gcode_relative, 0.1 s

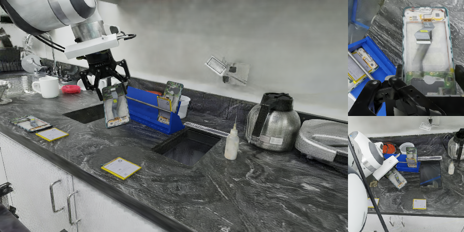R 485 54 131, 22 -21 -95, -63 72 -30, 75. Camera 13 -468 324, 80 49 -34, 55 -83 7

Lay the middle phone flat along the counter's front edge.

G91 G1 X-10.9 Y-0.3 Z-6.6 A-2.2 B2.2 C2.8 S35.1
